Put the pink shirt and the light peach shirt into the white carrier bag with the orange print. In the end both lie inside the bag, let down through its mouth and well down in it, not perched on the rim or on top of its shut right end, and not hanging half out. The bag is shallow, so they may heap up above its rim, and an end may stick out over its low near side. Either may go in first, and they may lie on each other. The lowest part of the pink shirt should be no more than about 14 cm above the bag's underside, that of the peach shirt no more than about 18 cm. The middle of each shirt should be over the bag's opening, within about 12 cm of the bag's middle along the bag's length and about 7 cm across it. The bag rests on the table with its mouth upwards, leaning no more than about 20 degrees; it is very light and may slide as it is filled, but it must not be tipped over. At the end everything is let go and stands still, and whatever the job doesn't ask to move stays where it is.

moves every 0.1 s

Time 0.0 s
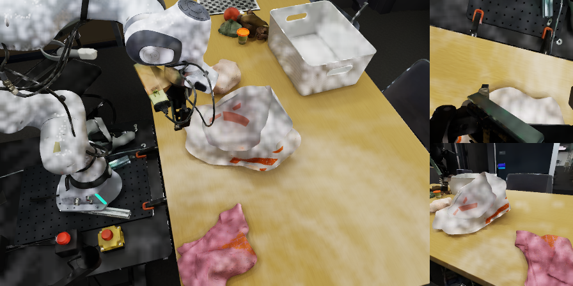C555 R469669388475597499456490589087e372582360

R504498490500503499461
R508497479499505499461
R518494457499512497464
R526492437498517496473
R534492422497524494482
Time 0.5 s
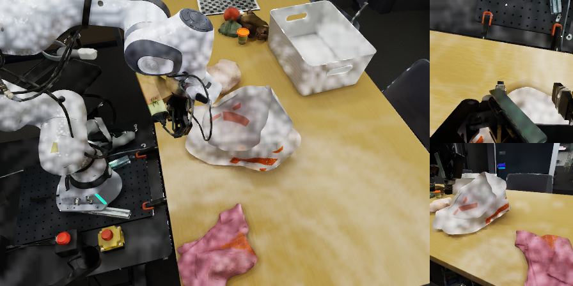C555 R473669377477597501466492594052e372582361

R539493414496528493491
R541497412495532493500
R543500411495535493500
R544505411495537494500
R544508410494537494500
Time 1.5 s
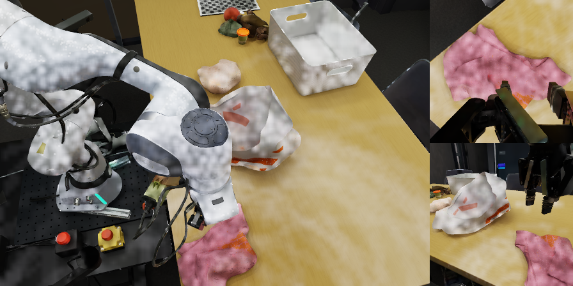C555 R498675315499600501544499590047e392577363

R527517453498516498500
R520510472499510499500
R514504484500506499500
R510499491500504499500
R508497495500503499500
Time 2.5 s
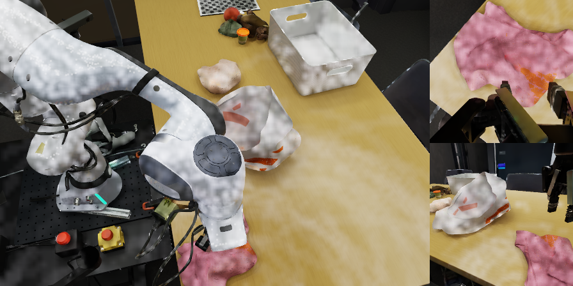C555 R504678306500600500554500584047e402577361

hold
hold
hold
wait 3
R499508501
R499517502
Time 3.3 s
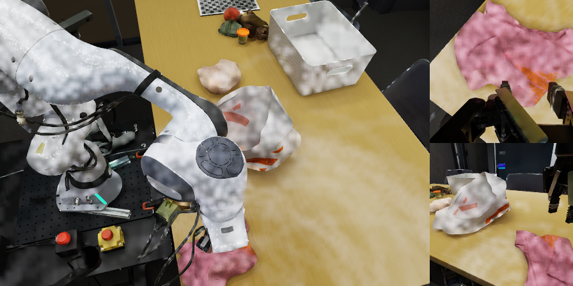C555 R504679306500600500554500584047e404577361

R498532503
R497545504500501500500
R496550504
R496549503
R497540502
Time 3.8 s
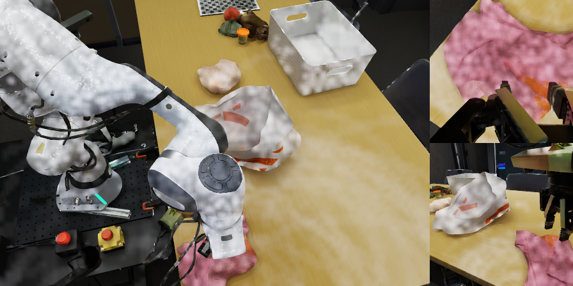C555 R504693306500600500555500583047e409578360

R497532502
R497524502
R497519503
R497513503501499499460
R497509503501499499460
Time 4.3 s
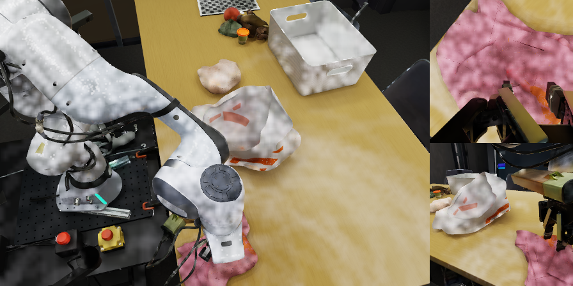C555 R504700305500600499557501582039e413578359

R496506503501499499460
R496505505501498500464
R496506506501498500474
R496506507501497500483
R497505506501497500485
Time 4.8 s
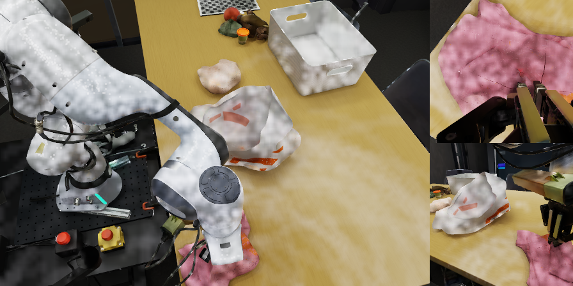C555 R504700305500600499558501582014e413578359

R497504506501497500486
R497504506501497500486
R498503505
R499502504
R499501503
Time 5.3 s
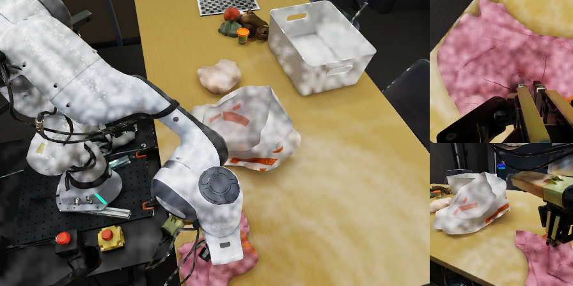C555 R504701306500600500556500583014e413578359

R499500503
R499500502
R499500502
hold
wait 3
R499492500
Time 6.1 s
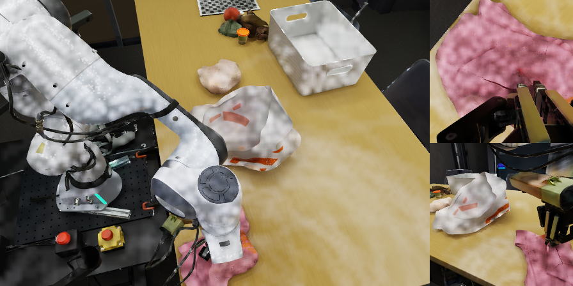C555 R504701307500600500555500583013e413578359

R499485500
R500469501
R499455503
R499436508
R500422512
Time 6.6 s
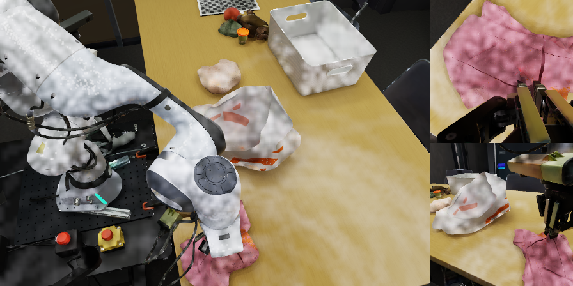C555 R504691309502600502554497584013e406577360

R502413520498502502490
R502411526497502502490
R502418532497502503490
R502426535496502503490
R502443529496503504490
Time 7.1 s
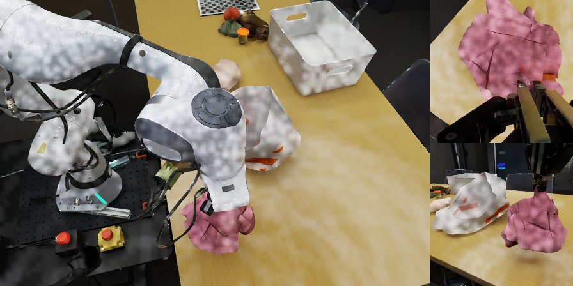C555 R506663322504600504553495585013e393577363

R501456522496503504490
R500472509496503504490
R499483499496503504490
R498489493496504504490
R497491492496504504490
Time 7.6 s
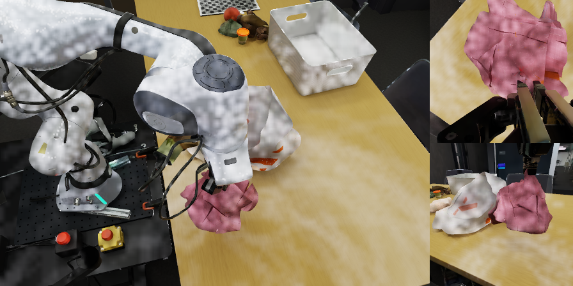C555 R507657328504600503553495585013e391577364

R498491491496503504490
R499492493497503504490
R501494495498502503490
R502498497
R502501497
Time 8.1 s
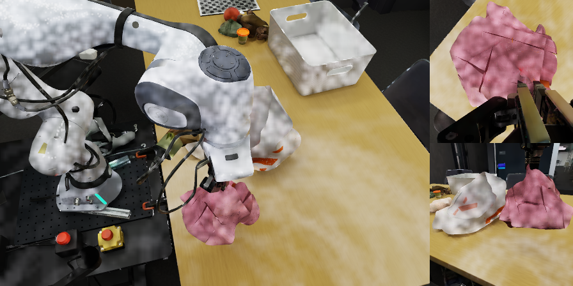C555 R506654327500600500556500583013e392577364

R501503498
R500502498
hold
hold
hold
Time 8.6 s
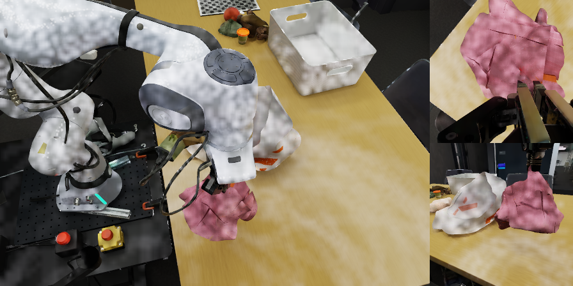C555 R506655326499600500556501583013e393577364

hold
hold
hold
hold
hold
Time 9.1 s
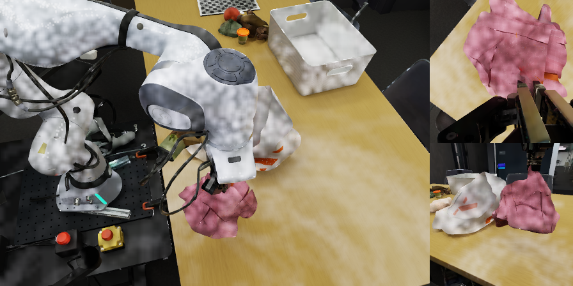C555 R506654326499600500556501583012e393577364

hold
hold
hold
hold
R499501501
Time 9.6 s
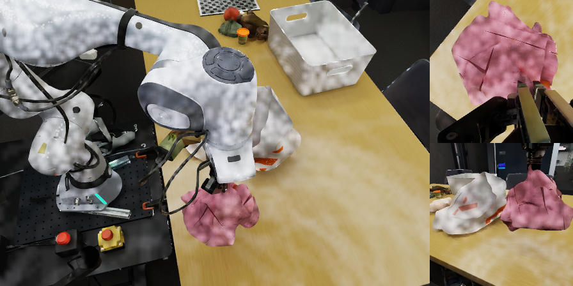C555 R506654326500600500556500583012e393577364

R499502501
R499502501
R499502501
R501499508500497500490
R502495515500494499490
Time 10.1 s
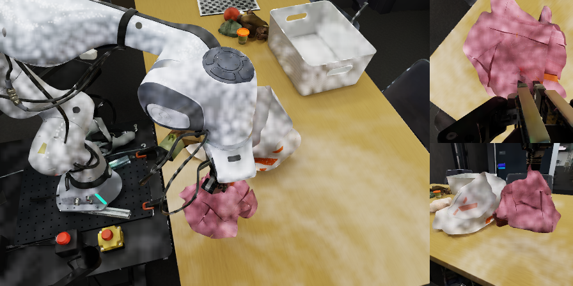C555 R506654326499600500555501583012e393577364

R504489531500486499490
R506484544500480499490
R508480559501471500490
R510479568501466500490
R511479572501460500490
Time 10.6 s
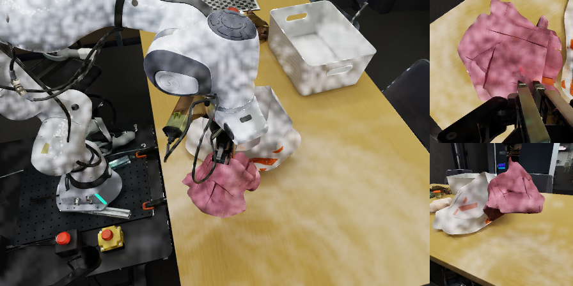C555 R508650341500600499531501595012e390577365

R513480573501456500490
R514483573501452500490
R515485573501449500490
R515489573501448500490
R517493573501447501490
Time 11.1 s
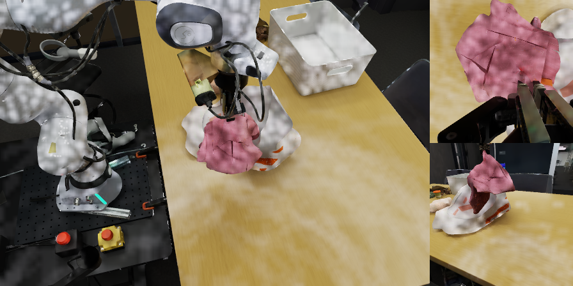C555 R511644372501600499464501593012e391577364

R518499573501449501490
R520505574500450501490
R521516571500454501490
R522524569500458501490
R523537557501464500490
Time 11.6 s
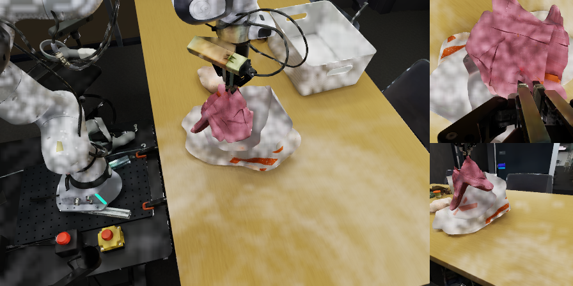C555 R512648398499600499417500556012e397577366

R522546547501469500490
R520552532502478499490
R516556523502486499490
R512554515502492498490
R509551511502496498490
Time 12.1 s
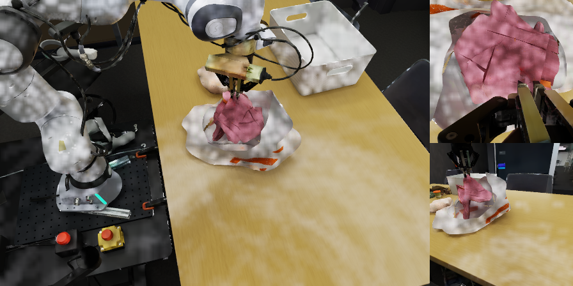C555 R516664407498600498406499535012e406577370

R507545509502498498490
R506541508
R506535508502500498490
R506532507502500498490
R506527507502500497490
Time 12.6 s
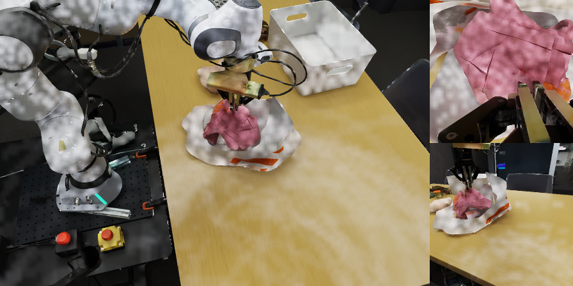C555 R516679408498600498406498533012e409577371

R506523507502500497490
R506517506502500498490
R506512506
R507507506502501498536
R507505506502501498536
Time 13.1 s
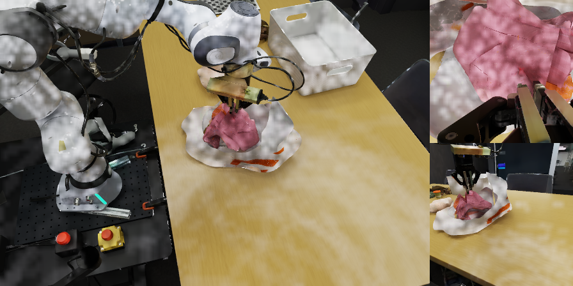C555 R516683408498600499406499533017e411577372

R507503506502501498535
R506501506502501498526
R505497505501500498518
R505493505501500498509
R505493505
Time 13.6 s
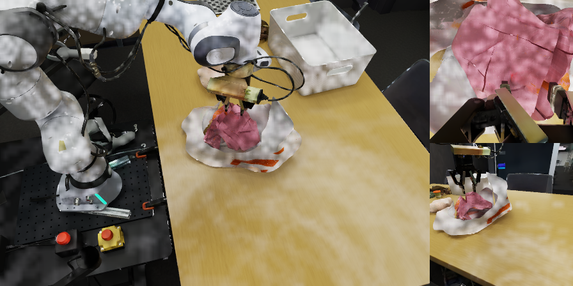C555 R517683409499600499406499533048e411577372

R505493504
R504494504
R504494504
R504495504
R504495504
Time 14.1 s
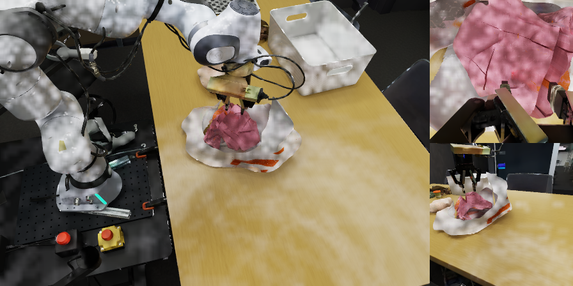C555 R517682409499600499405499533048e410577372

R504496503
R503497502
R502499500
hold
hold
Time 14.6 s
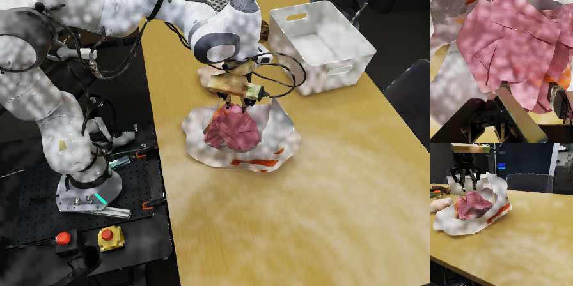C555 R518681410500600500405500532048e410577372

hold
hold
R499490503
R499479504
R496463519
R492449533
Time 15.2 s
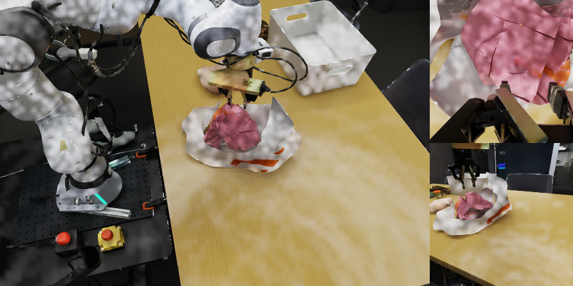C555 R519678411502600501405501532048e410577371

R487452556499504502500
R484461573499506502500
R482480584498508503500
R483495588498510503500
R487511588498513504500
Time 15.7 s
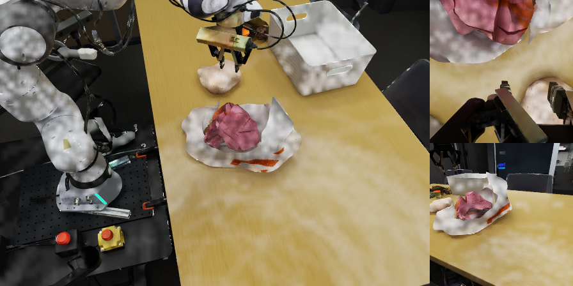C555 R512663440503600502408502539048e410578375

R490520587498514504500
R493528586498515504500
R495532587498515503500
R499534580498514502500
R501534572498513501500
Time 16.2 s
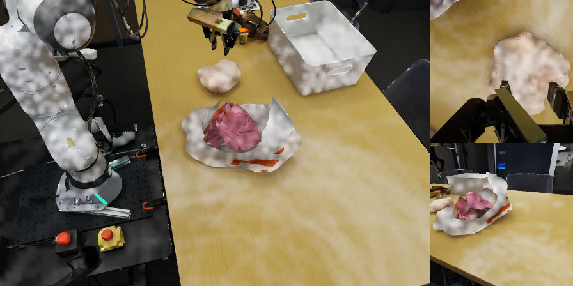C555 R505671469500600502415499552048e420581386

R505529555497510500500
R507524542497508500500
R509515525498505499500
R509508513498503499500
R509503504498502499500
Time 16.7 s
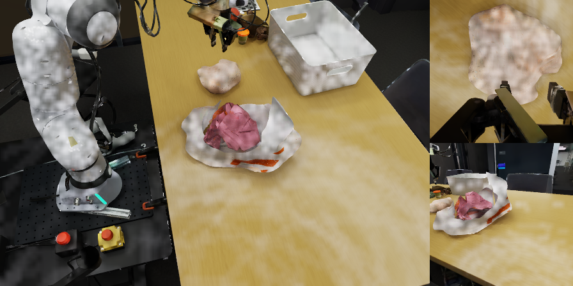C555 R504679484499600502420498560048e427586395

R507501501
R506501500
R505502499
R504503499
R502503499
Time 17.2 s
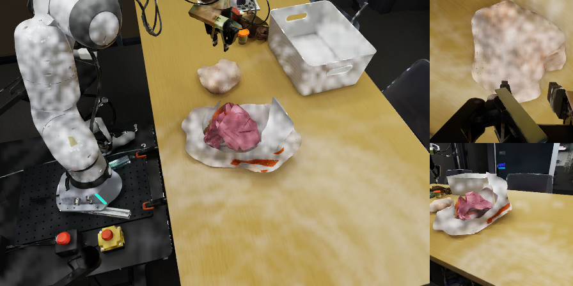C555 R506679485500600501420500561048e428586396

R501502499
hold
R499499498
R499498498
R499498499
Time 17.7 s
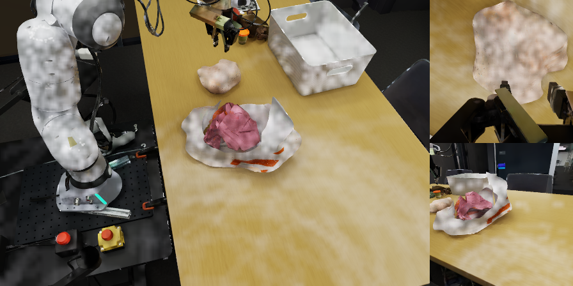C555 R507680485500600500421500561048e429587396

R499499499
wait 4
R498510495500501500500
R496519491
R495537488500504500500
R496552487501505499500
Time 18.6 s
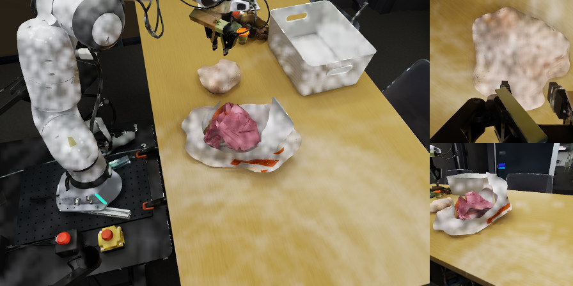C555 R505684483498600499422500562048e430587396

R497557490502506498500
R499558492502506498500
R500548495501505498500
R501539497501504498500
R503528499502502498500
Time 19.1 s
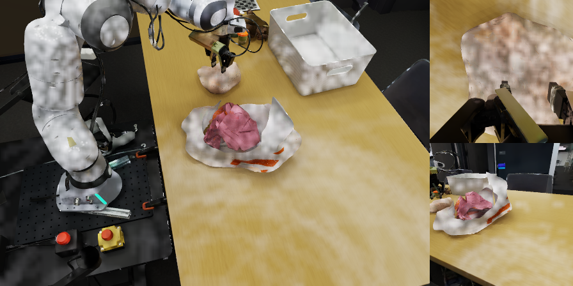C555 R504702480498600498425499566048e433589398

R503521500502502498500
R503514499502501497460
R503509499502501497460
R503505499502501497460
R501505498501501498464
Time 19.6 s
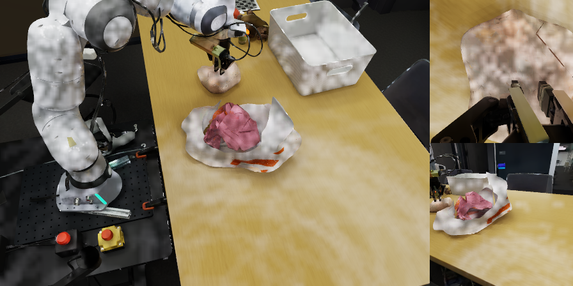C555 R505705481499600499425500567022e434590399

R500505498501501498473
R500505498501501499482
R500504498501500499490
R501503499501500499490
R501502499501500498490
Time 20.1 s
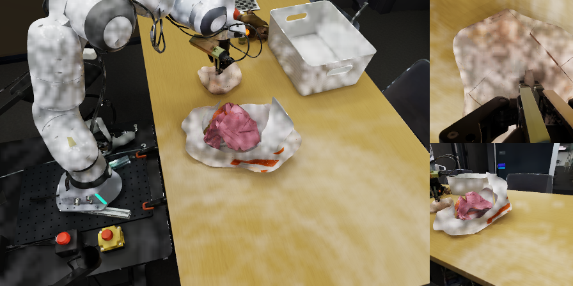C555 R505706480499600499426500567009e434590399

R501502499
hold
R499501498
R499501498
R499501498
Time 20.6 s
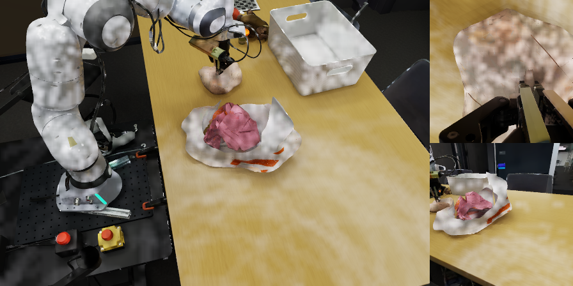C555 R505706481500600500426500567009e433589399

R499501498
R499501498
R499501498
R499501499
R499494499
R499487499
R499472498
R499457498
R499437498
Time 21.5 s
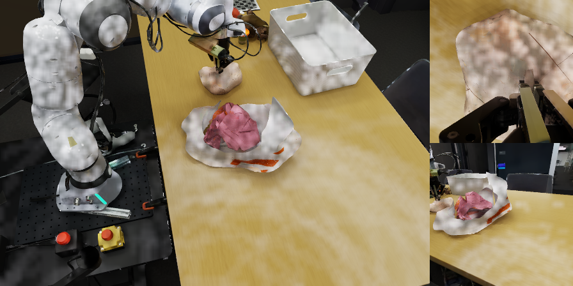C555 R505702480501600500426501567009e431588397

R499421498
R500410498
R500405498
R500409497
R501415497501499503490
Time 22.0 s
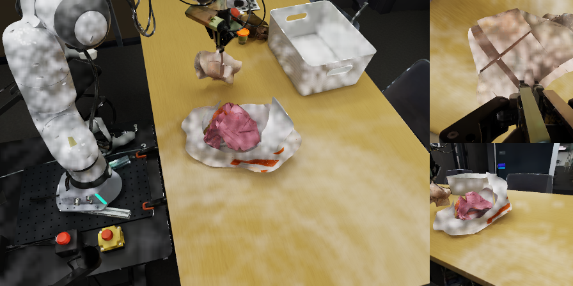C555 R506674477503600498427504568009e424583391

R501431498502499504490
R501445500502498504490
R500464502502498504490
R500478504502497504490
R499486505502497504490
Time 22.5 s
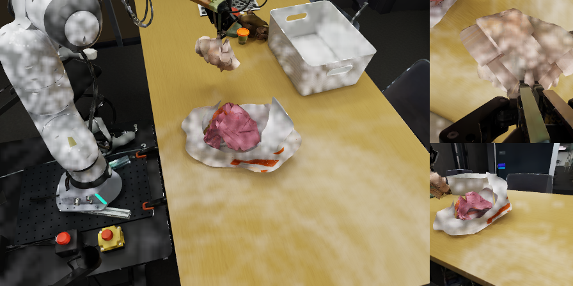C555 R506660475503600499427503569009e421582389

R498489506502497504490
R498489506502498504490
R498489506502498504490
R500489506501498503490
R502492505
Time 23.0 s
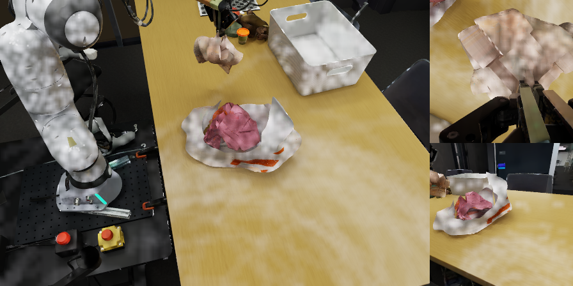C555 R506657475500600500426500568009e422582389

R502496505
R501500504
R500502503
R500502501
hold
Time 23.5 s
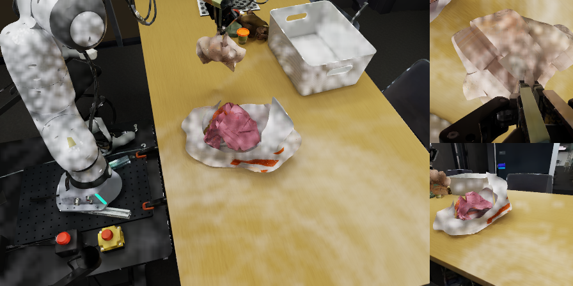C555 R506657477499600500426500567009e423583390

hold
R499499498
R499499499
R499499498
R499499498
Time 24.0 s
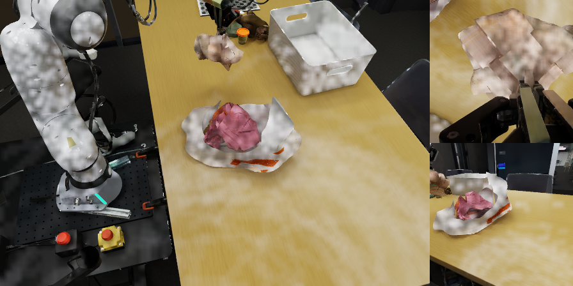C555 R506657477499600500426499567009e423583390

R499499498
R499499498
R499499498
R499499498
R499499498
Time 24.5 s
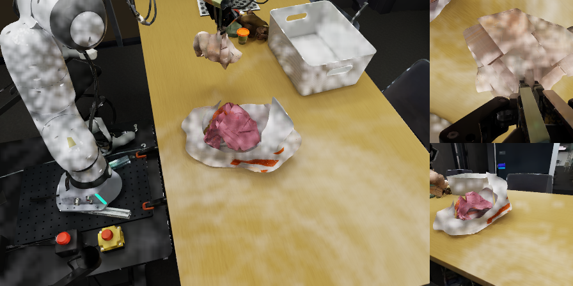C555 R506657477499600500426500567009e423583390

hold
hold
R499501498
R502495490500499500491
R504489482500498500491
